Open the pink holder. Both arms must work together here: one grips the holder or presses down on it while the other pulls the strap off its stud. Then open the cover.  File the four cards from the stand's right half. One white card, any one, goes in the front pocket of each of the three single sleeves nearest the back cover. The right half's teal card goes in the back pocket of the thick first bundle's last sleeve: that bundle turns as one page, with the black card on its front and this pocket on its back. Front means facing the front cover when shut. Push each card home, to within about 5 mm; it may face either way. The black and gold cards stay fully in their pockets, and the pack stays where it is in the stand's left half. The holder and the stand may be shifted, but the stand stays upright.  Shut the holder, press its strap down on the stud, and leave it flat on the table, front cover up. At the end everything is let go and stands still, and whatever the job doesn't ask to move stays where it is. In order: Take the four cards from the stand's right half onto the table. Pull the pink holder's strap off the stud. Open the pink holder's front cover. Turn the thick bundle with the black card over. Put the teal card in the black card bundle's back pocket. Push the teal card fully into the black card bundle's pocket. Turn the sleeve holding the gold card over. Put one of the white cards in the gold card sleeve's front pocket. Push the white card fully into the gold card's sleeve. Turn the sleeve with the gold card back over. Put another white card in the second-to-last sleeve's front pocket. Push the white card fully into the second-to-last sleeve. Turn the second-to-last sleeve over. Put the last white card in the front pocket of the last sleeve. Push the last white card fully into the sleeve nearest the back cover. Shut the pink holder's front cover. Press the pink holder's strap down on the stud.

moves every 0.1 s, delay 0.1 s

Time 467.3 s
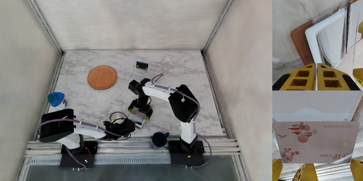C560 R504731335486592464589497455085 L496737326547573550549431554000

R490496499497501505500
R492496500498500504500
R493497500498500504500
R494498500499500503500
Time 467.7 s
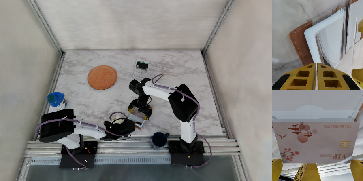C560 R503731335482591462589498454085 L496737326547573551549431553000

R497500499
hold
hold
hold
